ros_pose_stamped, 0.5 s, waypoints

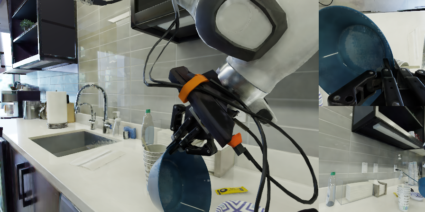R 406 -178 211, 0 69 -73, 5 73 69, 4. Camera 83 -418 341, 75 66 -9, 66 -75 1
pose: {position: {x: 0.4061, y: -0.1780, z: 0.2106}, orientation: {x: -0.024, y: -0.929, z: -0.369, w: 0.012}}
gripper: {position: 0.0035}

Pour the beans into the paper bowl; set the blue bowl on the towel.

pose: {position: {x: 0.3428, y: -0.1131, z: 0.2058}, orientation: {x: 0.057, y: -0.945, z: -0.322, w: 0.016}}
gripper: {position: 0.0000}
